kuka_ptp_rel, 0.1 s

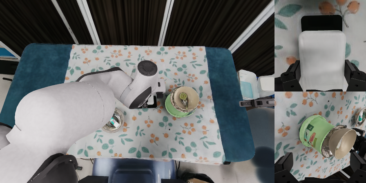R joints 4 11 -46 -120 43 93 61, 442 -433 253, 10 70 -70, -28 70 66, 85. L joints -12 27 -17 -120 13 146 3, 509 -34 64, 0 -1 -100, -100 -7 0, 60. Camera 251 -2 828, 36 1 -93, 4 -100 1

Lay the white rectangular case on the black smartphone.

R: GRIP(85.0)
L: PTP_REL {A1 0.01, A2 -0.03, A3 0.00, A4 -0.06, A5 -0.02, A6 0.01, A7 0.03}
L: GRIP(19.9)
